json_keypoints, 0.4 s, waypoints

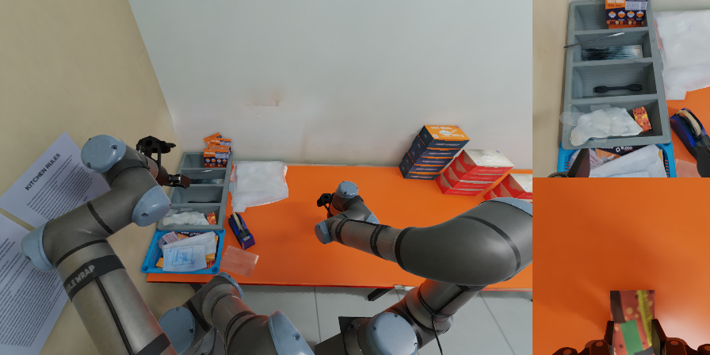R 440 -249 12, 0 0 -100, 52 -85 0, 35. L 374 361 409, 46 -3 -89, -2 -100 2, 88. Camera -80 46 975, 66 1 -75, 2 -100 0
{"right": {"points": [440.4, -249.5, 132.1, 426.0, -226.0, 12.1, 454.6, -272.7, 12.0]}, "left": {"points": [319.1, 364.9, 515.3, 372.6, 307.6, 409.8, 375.1, 415.0, 407.5]}}

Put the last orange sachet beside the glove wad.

{"right": {"points": [441.5, -248.1, 177.0, 436.5, -239.4, 57.0, 447.0, -256.4, 57.0]}, "left": {"points": [319.1, 364.9, 515.3, 372.6, 307.5, 409.8, 375.1, 415.1, 407.5]}}
